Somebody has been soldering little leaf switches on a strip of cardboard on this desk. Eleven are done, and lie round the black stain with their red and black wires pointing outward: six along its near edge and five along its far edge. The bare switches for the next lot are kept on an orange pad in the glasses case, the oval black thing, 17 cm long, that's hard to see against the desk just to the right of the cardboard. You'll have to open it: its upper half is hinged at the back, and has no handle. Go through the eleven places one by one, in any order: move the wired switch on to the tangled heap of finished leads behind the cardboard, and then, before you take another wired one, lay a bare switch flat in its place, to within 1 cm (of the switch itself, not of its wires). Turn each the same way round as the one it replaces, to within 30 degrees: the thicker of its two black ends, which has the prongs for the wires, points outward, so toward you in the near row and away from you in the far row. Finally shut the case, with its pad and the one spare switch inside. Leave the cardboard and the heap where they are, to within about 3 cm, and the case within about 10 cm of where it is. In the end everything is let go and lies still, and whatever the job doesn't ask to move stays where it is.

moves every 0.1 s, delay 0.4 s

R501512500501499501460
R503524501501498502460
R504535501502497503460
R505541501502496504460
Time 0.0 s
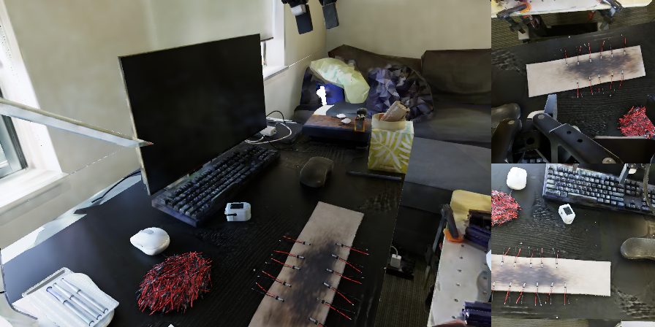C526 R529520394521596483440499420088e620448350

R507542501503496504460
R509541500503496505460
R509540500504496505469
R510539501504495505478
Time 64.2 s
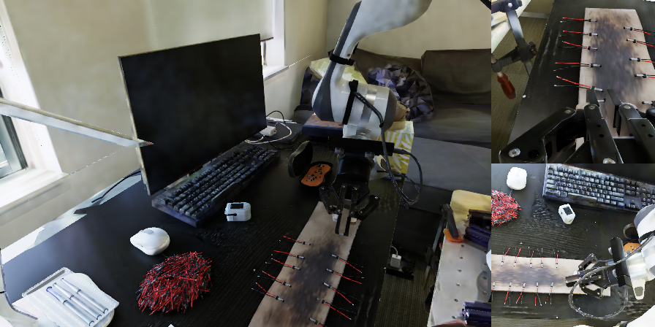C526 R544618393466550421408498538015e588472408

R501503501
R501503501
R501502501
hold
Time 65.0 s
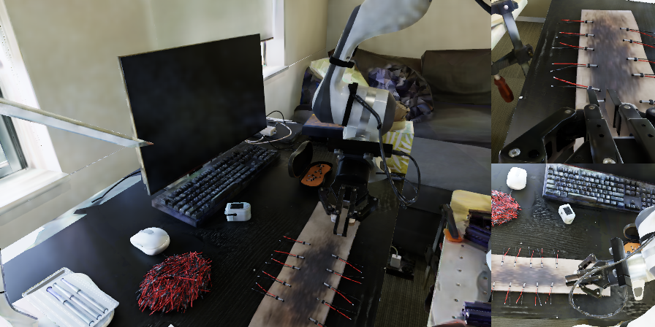C526 R544618394465549420408499540015e588473410

R502499499
R502503499
R502507499
R502511499
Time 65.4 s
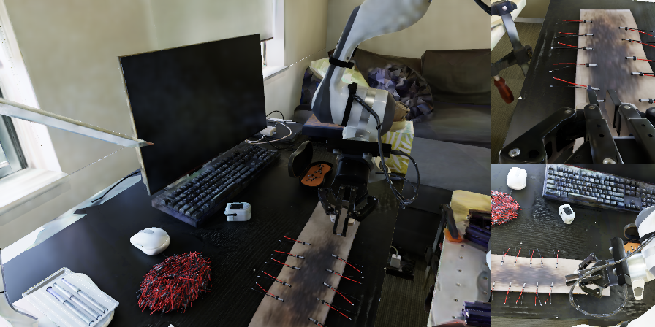C526 R544618394465549420408499540015e588474410

R502515499
R501517500
R501518501
R501517502
R501515503503499500490
R501513503503499500490
R502512503504499500490
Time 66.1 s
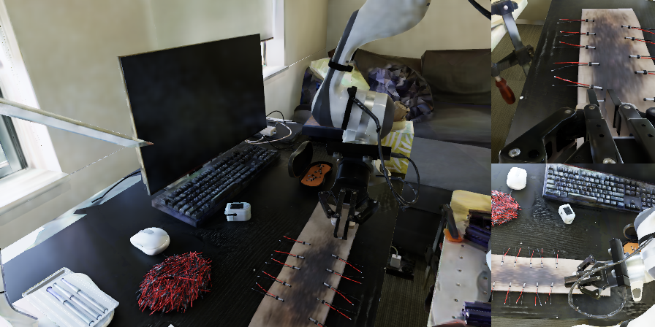C526 R544620393465547419408501540015e587475411

R502510503504499501490
R502510502504499501490
R502509502504499501490
R502509502504499501490
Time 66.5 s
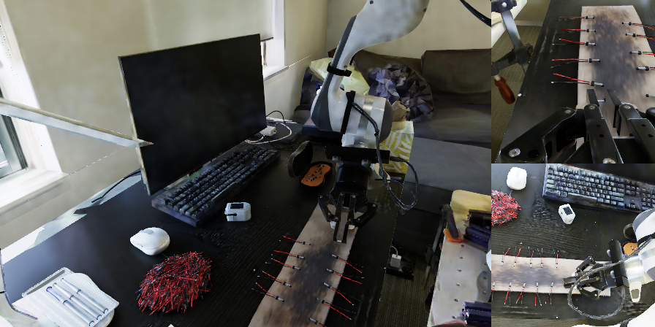C526 R544622393465547419408501540015e587477413

R501507501503499501490
R501505500
R500503499501499500514
R499501499500500500510
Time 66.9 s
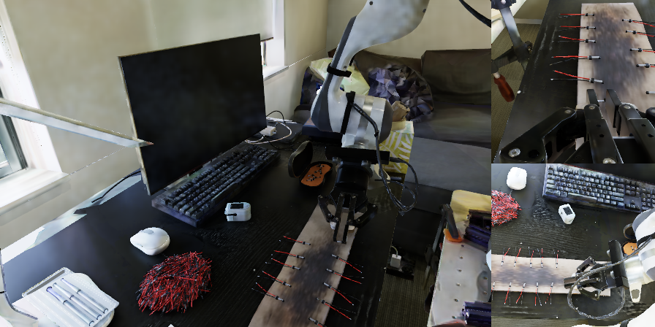C526 R544623394465548420408501540015e587477413

R499500499500500500510
hold
R499495500
R499490500
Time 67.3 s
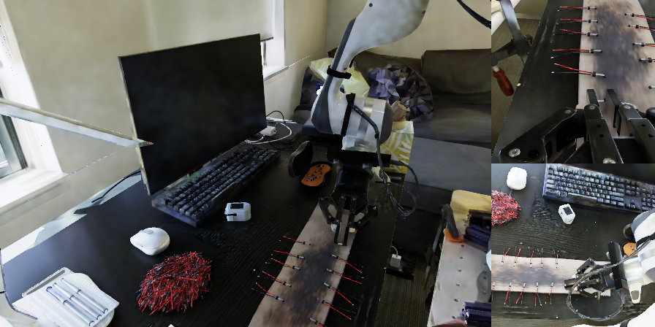C526 R544625394466549420408500539022e586478413

R496484501
R494477501
R492478501505495502500
R491480500509489503500
R492484498512484504500
R494488497515481504500
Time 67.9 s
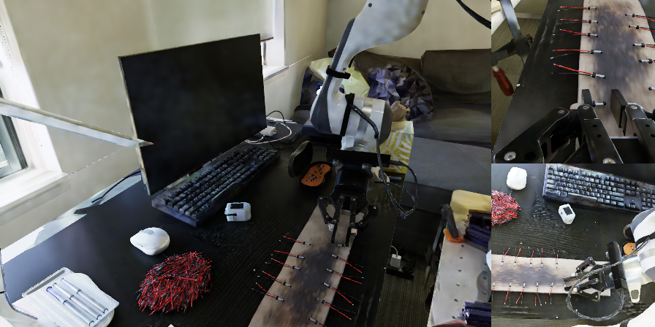C526 R544624394466550420408499538024e586477412

R495491497516480504500
R497493498517479504500
R499493498517479505500
R500493499517479505500
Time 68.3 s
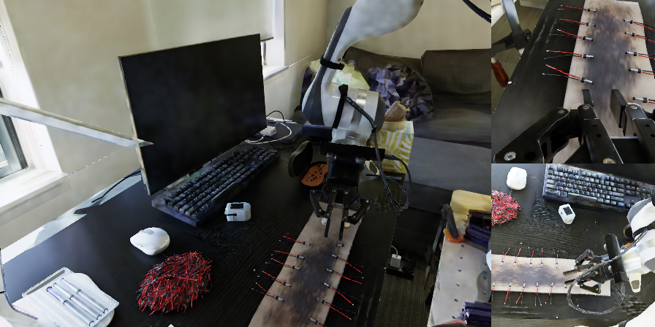C526 R539621395473556422404492527024e584473408

R501492499517480505500
R501492499517480505500
R501492499517480505500
R501492499517479506500
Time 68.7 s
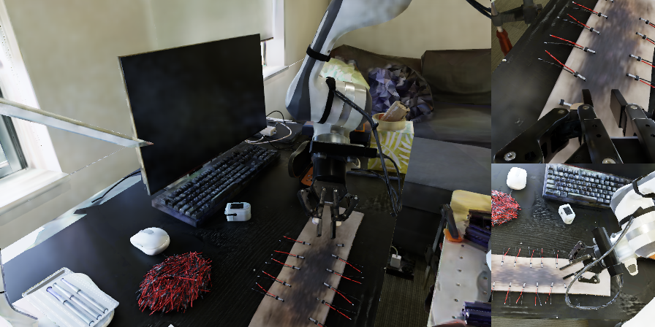C526 R536621395486568428401484504024e582470402

R500492500517479506500
R501492500517479505500
R501492500517480505500
R501493500517480505500
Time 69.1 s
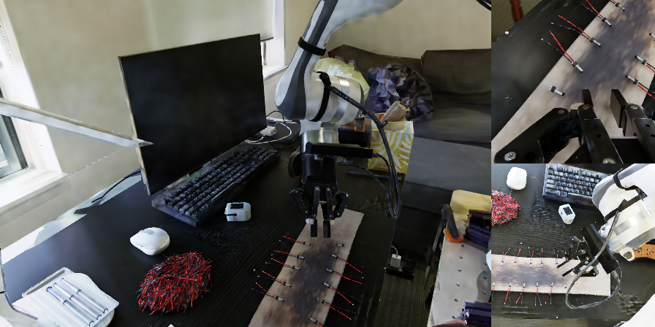C526 R533622396496578438404479481024e580466396

R501493500517480505500
R501492501517479505500
R501492501516479506500
R500492501516480506500
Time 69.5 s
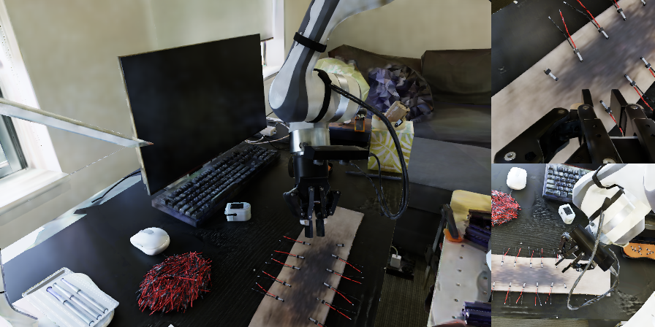C526 R530622396502588452412479458024e579464390

R501492501516480506500
R501493502517480505500
R501493502517480505500
R501492503517480505500
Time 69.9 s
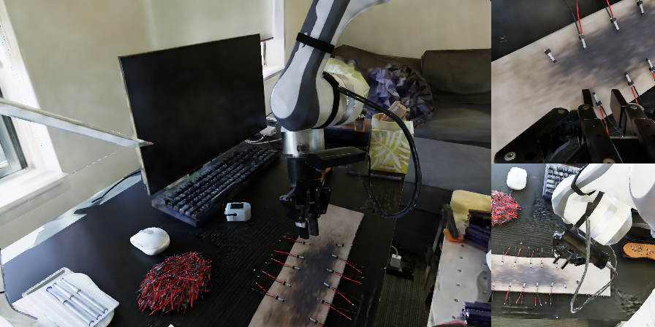C526 R527622397505595468424482437024e578461384

R504492502512487503500
R507492502507494501500
R509493503504499500500
R509493505503501500500
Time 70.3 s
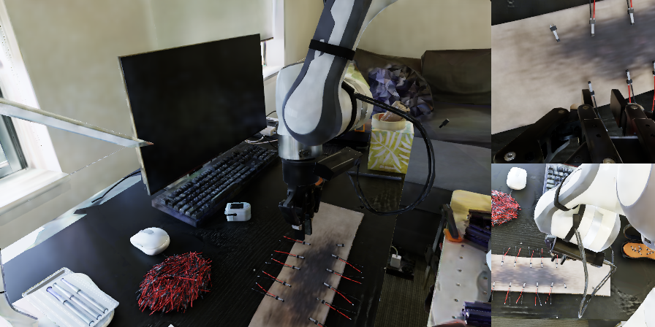C526 R524622397503599485442490420024e578460380

R509494505502502499500
R509494504
R507494502
R505495500
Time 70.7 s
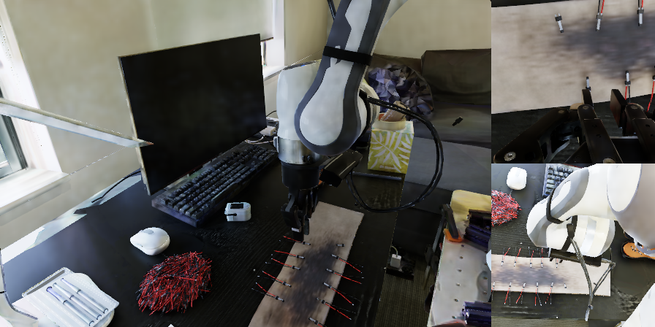C526 R524621397502599490448493415024e578459378

R503497499
R502499499
hold
hold
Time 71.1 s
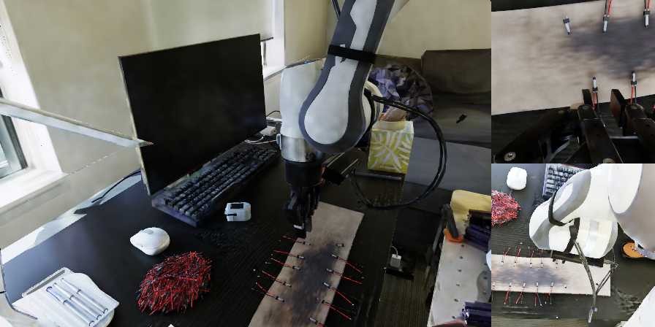C526 R526620398503600492446494416024e579459377

hold
R497501501504494501500
R494501501509488503500
R493501500508490503500
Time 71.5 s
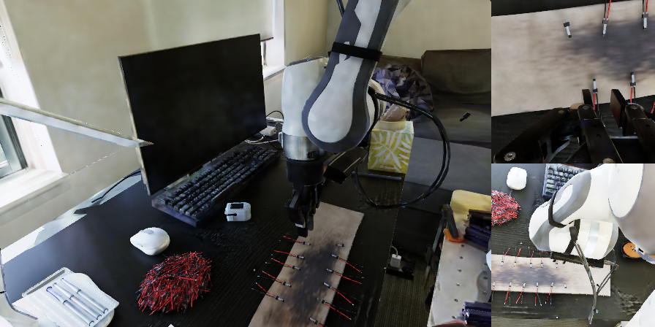C526 R526619398503600492446495416024e579458376

R494501498505494503500
R496500498502497503500
R496500502502499503500
R497500503502499503500
R497500502
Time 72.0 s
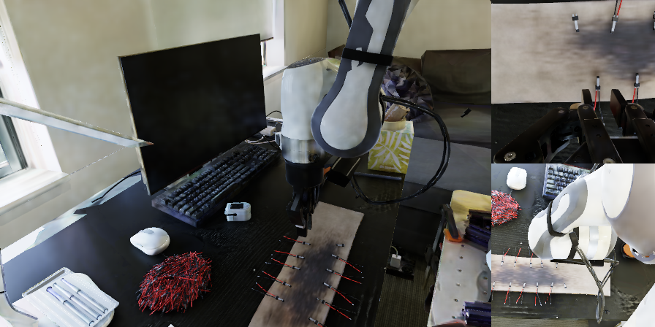C526 R525620398503600498454500411024e578458374

hold
hold
hold
hold
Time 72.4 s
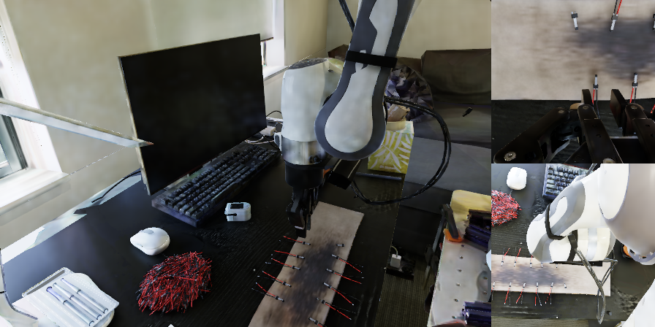C526 R525619398501600500455501411024e578458374

hold
hold
R503507500500500500492
R506513498499500500492
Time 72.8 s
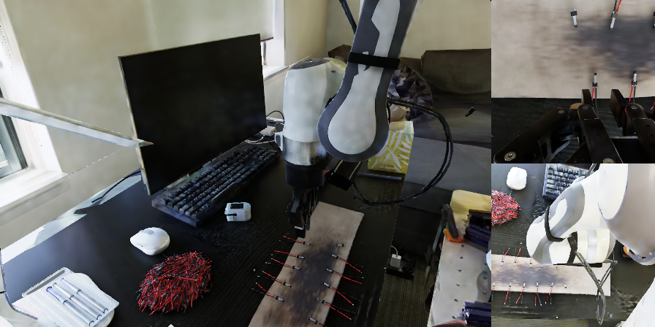C526 R524619398500600500455500411024e578458374

R506517498499500500495
R504519499
R502519500
R500519502
R499516502
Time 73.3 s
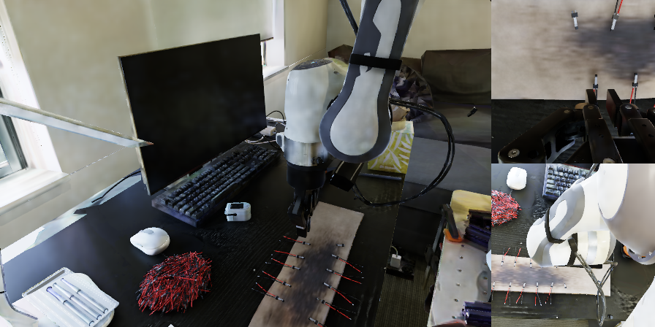C526 R526621398500600500455500411016e577458374

R498514502
R496511503
R496509503
R495508503
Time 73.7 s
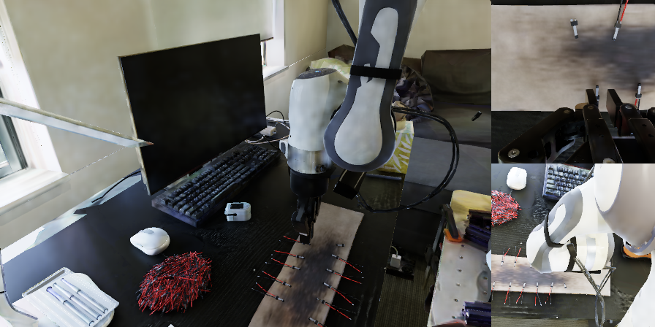C526 R527624397500600500455500411016e575460376

R495507503
R495507503
R495507503
R495506503
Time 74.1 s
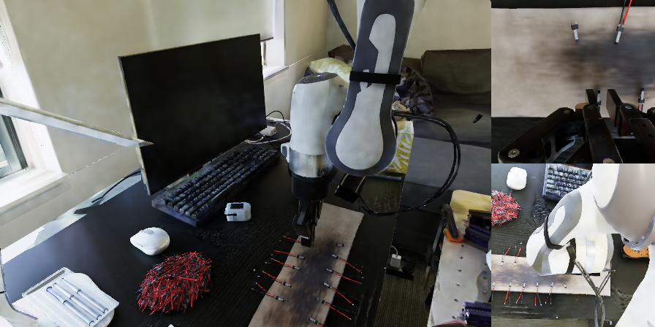C526 R527625397500600500455500411016e573461376

R496505502
R498503502500500499483
R500501501500500499483
R500501500500499499486
R500501498500499499495
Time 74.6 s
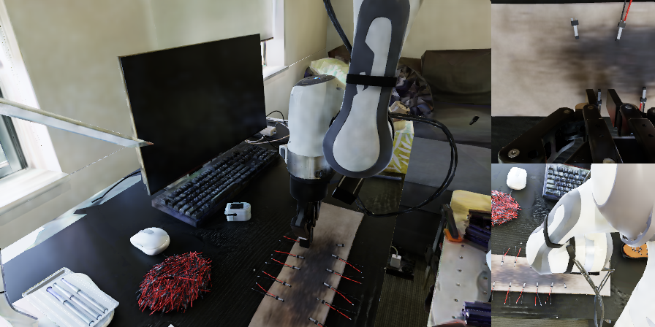C526 R526627398500600500455500411016e572462377

R501500497
R501500498500500499495
R501500498
R502501498
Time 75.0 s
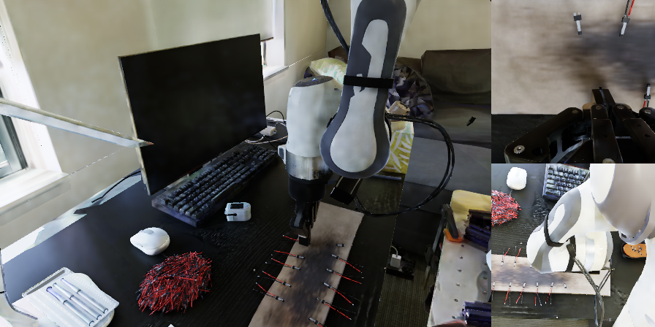C526 R526627398500600500455500411004e572463377

R502501498
R502500499
R502500499
R502501499
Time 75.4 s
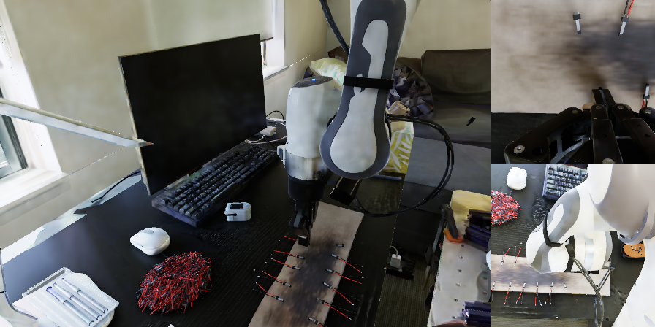C526 R526627398500600501455500411004e571463377

R502500499
R502500499
R502497499
R502495499
R502487499
R502479499
R498472500
R493465502
